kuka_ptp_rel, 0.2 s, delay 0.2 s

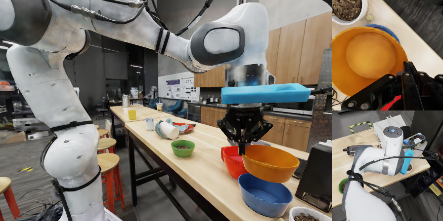R joints -38 -18 -27 -126 -6 113 -75, 443 192 152, 2 3 -100, -98 -22 -3, 3. Camera 440 -202 320, -50 85 -15, 87 50 -3

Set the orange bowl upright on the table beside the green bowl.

PTP_REL {A1 -0.08, A2 0.23, A3 0.07, A4 0.33, A5 0.12, A6 -0.41, A7 -0.37}
GRIP(0.0)
